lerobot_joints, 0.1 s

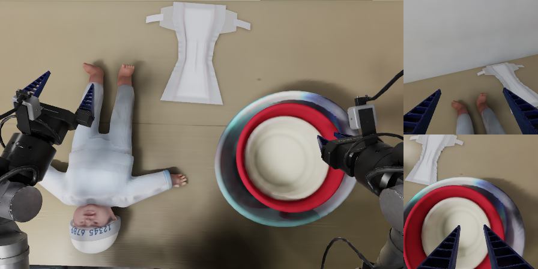R joints -26 -28 -16 -119 -41 107 -86, 427 -274 228, 51 21 -83, 20 -97 -12, 40. L joints -8 31 12 -103 58 35 117, 542 313 257, 93 -26 -24, -27 -96 -1, 103. Camera 321 9 970, 14 1 -99, 1 -100 -1
{"right_j1.pos": -26.0, "right_j2.pos": -28.1, "right_j3.pos": -15.6, "right_j4.pos": -119.3, "right_j5.pos": -40.9, "right_j6.pos": 106.9, "right_j7.pos": -85.5, "right_grip.pos": 39, "left_j1.pos": -8.3, "left_j2.pos": 31.4, "left_j3.pos": 12.1, "left_j4.pos": -103.0, "left_j5.pos": 58.2, "left_j6.pos": 35.0, "left_j7.pos": 116.8, "left_grip.pos": 100}

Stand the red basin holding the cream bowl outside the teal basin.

{"right_j1.pos": -30.8, "right_j2.pos": -34.9, "right_j3.pos": -14.2, "right_j4.pos": -107.7, "right_j5.pos": -47.8, "right_j6.pos": 109.5, "right_j7.pos": -85.3, "right_grip.pos": 39, "left_j1.pos": -8.3, "left_j2.pos": 31.4, "left_j3.pos": 12.1, "left_j4.pos": -103.0, "left_j5.pos": 58.2, "left_j6.pos": 35.0, "left_j7.pos": 116.8, "left_grip.pos": 100}
